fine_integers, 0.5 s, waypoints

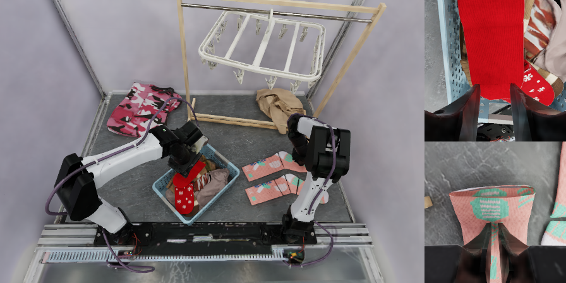R 294 -423 32, -22 -57 -79, -92 38 -2, 7. L 199 89 132, 23 -17 -96, -61 -80 0, 32. Camera -193 1 891, 57 -2 -82, -1 -100 2
29363,-42284,3207,14177,-21316,5040,732,19909,8930,13187,28602,-9660,4194,3204

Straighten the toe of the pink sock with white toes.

28496,-42586,2889,13997,-20772,4949,184,19921,8959,13179,28607,-9662,4193,3138
